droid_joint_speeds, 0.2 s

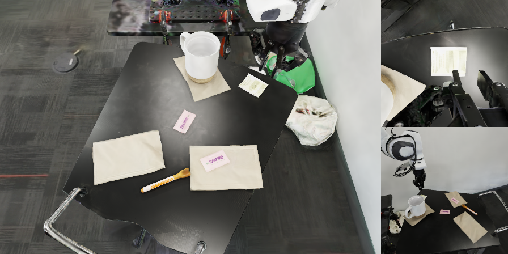R joints 6 10 14 -145 -8 155 64, 430 165 85, -1 0 -100, 62 78 0, 30. Camera 831 -27 557, -46 0 -89, 1 100 -1

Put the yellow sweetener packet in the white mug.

[0.00, -0.01, 0.00, -0.01, 0.01, 0.00, -0.01, 0.66]
